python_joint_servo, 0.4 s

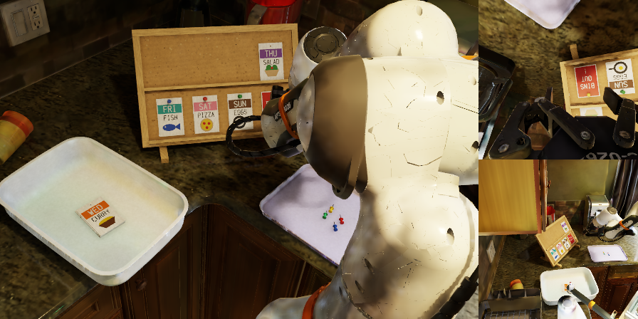R joints -22 -3 17 -140 -23 174 23, 616 -29 181, 59 -9 -80, 11 99 -4, 75. Camera -255 192 837, 73 -8 -68, -4 -100 8
arm.servo_j([-0.382, -0.055, 0.295, -2.436, -0.407, 3.037, 0.404])
arm.gripper.move(0.075)

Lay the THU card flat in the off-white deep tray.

arm.servo_j([-0.322, 0.339, 0.191, -2.056, -0.789, 3.404, 0.534])
